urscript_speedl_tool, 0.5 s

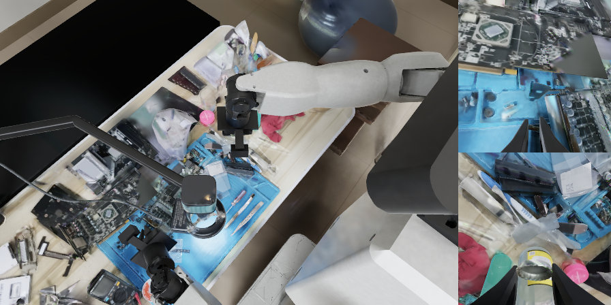R 19 816 450, -2 100 8, -100 -2 -4, 31. L -226 921 202, -44 56 70, 71 -26 65, 10. Camera 941, 0 90 43, 100 0 0

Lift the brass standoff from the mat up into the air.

speedl(in_tool([-0.166, 0.131, -0.008, 0.04, 0.40, 0.50]), a=5) # right
rq_move(255) # right
speedl(in_tool([0.003, -0.003, 0.000, 0.00, 0.01, -0.02]), a=5) # left
rq_move(222) # left
